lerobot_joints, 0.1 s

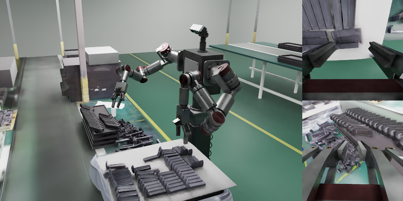R joints 140 -55 -105 -79 70 74 -22, 540 -173 161, 45 65 -62, 80 -60 -6, 27. L joints 35 47 -65 -115 -80 129 -69, 314 463 159, 0 -2 -100, -1 -100 2, 82. Camera 930 1680 888, -32 -88 -34, -94 34 0
{"right_j1.pos": 139.6, "right_j2.pos": -55.3, "right_j3.pos": -104.8, "right_j4.pos": -79.2, "right_j5.pos": 69.6, "right_j6.pos": 74.0, "right_j7.pos": -22.4, "right_grip.pos": 32, "left_j1.pos": 35.2, "left_j2.pos": 47.4, "left_j3.pos": -65.0, "left_j4.pos": -114.7, "left_j5.pos": -80.5, "left_j6.pos": 129.5, "left_j7.pos": -69.0, "left_grip.pos": 99}

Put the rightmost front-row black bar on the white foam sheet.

{"right_j1.pos": 139.9, "right_j2.pos": -56.2, "right_j3.pos": -104.9, "right_j4.pos": -77.4, "right_j5.pos": 70.0, "right_j6.pos": 72.8, "right_j7.pos": -23.6, "right_grip.pos": 29, "left_j1.pos": 35.2, "left_j2.pos": 47.4, "left_j3.pos": -65.0, "left_j4.pos": -114.7, "left_j5.pos": -80.5, "left_j6.pos": 129.5, "left_j7.pos": -69.0, "left_grip.pos": 99}
